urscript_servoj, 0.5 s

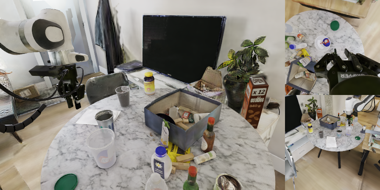R joints 10 -6 16 -139 -3 126 12, 396 176 260, -13 -12 -98, -26 96 -8, 40. Camera 154 -421 604, 65 59 -49, 64 -77 -8
servoj([0.1661, -0.0972, 0.2769, -2.4228, -0.0509, 2.1921, 0.2132])
rq_move(140)

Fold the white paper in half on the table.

servoj([0.2985, 0.3806, 0.3296, -1.9919, -0.2006, 2.3094, 0.3453])
